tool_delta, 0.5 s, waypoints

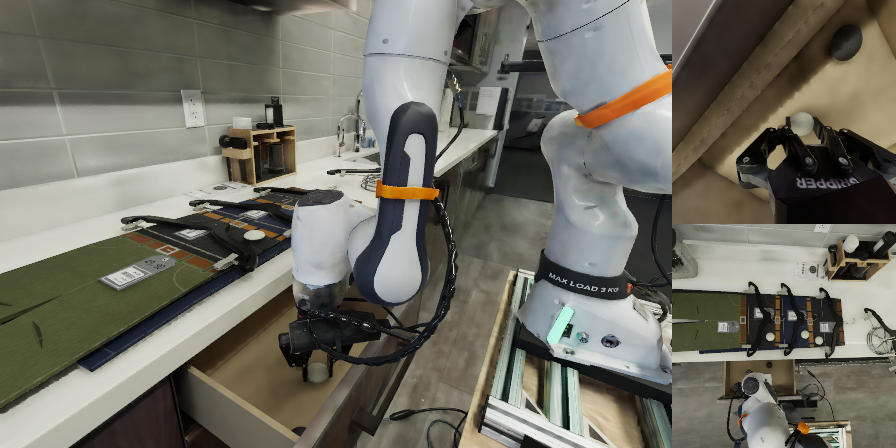R -18 487 462, 0 100 0, -97 0 -24, 43. Camera 523, 1 37 93, 100 -3 0

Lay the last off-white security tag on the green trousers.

R499504299500500500487
